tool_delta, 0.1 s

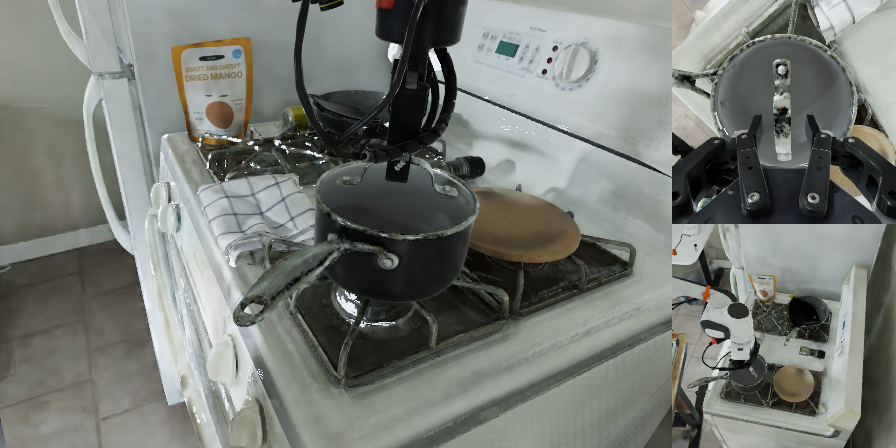R 70 182 420, -2 100 -1, 16 1 99, 44. Camera 349, 2 52 85, 100 -4 0

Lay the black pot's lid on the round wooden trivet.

R499499503498498500460
